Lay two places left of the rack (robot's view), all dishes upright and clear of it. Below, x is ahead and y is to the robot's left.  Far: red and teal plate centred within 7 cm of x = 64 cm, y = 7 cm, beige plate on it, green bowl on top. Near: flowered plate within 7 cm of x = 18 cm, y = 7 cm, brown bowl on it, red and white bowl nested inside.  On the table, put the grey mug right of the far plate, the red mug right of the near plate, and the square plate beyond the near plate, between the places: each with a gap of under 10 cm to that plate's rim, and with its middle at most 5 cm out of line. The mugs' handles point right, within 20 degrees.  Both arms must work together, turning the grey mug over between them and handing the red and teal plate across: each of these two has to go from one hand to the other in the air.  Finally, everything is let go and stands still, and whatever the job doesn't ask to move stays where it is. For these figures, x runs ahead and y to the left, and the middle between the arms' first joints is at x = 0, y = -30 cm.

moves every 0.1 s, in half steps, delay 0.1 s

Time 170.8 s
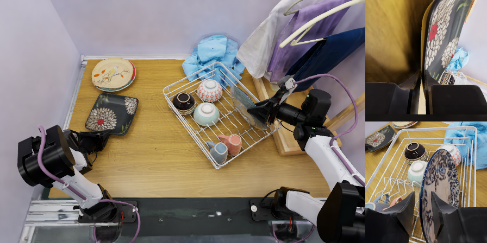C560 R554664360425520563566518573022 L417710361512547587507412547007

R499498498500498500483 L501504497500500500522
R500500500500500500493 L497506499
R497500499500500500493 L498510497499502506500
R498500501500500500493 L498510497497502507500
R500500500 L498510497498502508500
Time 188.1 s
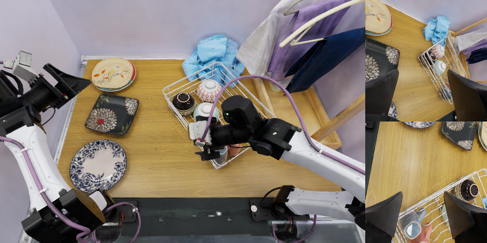C560 R504659323418556512491466593070 L419633361540525588571431488086

R564544528474540485500
R555544527477536486500
R560544529477538486500
R566546527474538485500
R555544527478534488500
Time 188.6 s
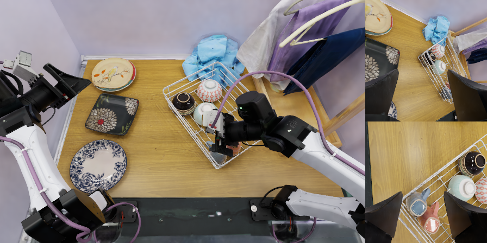C560 R516661326425562521508477597070 L419633361540525588571431488086

R563546529477538486500
R564546528475538487500
R555544527478534488500
R558542530478534488500
R552540524479530489500
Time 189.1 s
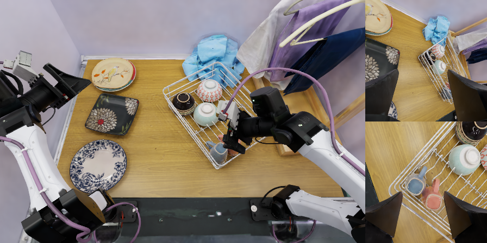C560 R529664330434570528528488595070 L419633361540525588571431488086

R555536527481532488500
R536530525486524492500
R527526521489520493500
R522524524490518495500
R524522528491518494500
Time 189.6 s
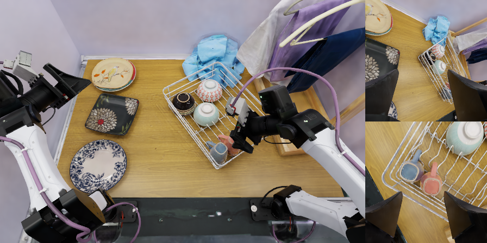C560 R538667331441575530540495591070 L419633361540525588571431488086

R521522527491516494500
R517520527492514495500
R515520528492514495500
R513518529494514494500
R512516530494512494500
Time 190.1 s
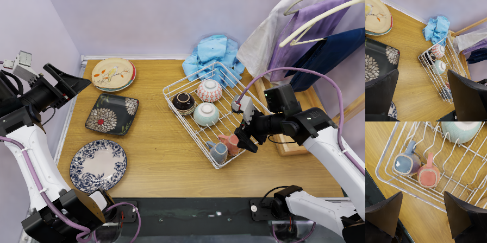C560 R543669332445578530547499588070 L419633361540525588571431488086

R509516530495512496500
R506514529498510497500
R501514525498508497500
R499514524498506497500
R497514525498506497500
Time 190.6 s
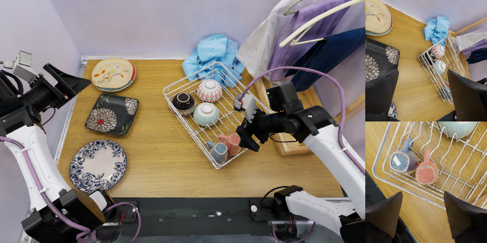C560 R545669332447579530550500587070 L419633361540525588571431488086

R497514525
R496512524
R496504521
R496498517506502501500
R496496509
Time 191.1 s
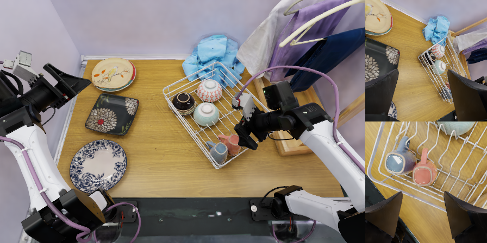C560 R545671335449581530552501585070 L419633361540525588571431488086

R496498505
hold
hold
hold
hold
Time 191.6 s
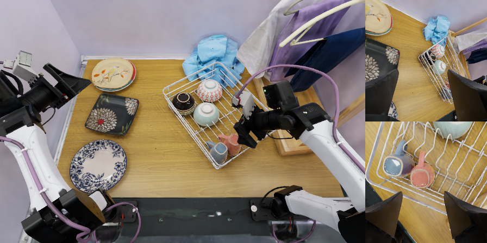C560 R544671336449580532553500585070 L419633361540525588571431488086

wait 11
R490518495505502497500
R478534490510506496500
R470554497510506496500
R473556510508506498500
R484536527510508501500
R491534527510508501500
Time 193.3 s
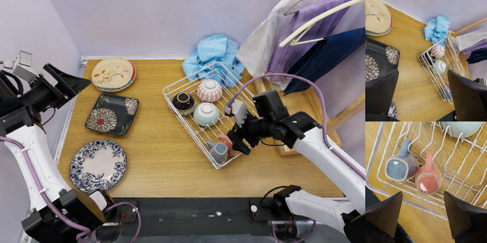C560 R541678334451581532553498585070 L419633361540525588571431488086

R494534518507504500500
R496536509
R497526507
R497524507
R496524505
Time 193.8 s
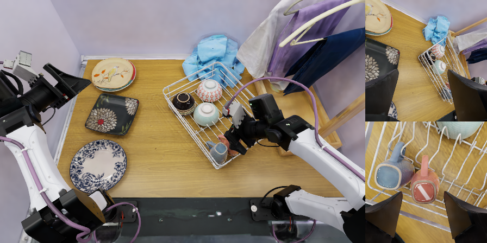C560 R540683336451580535554496584070 L419633361540525588571431488086

R498528504
R498530501
R498528501
R498524501
R498518504
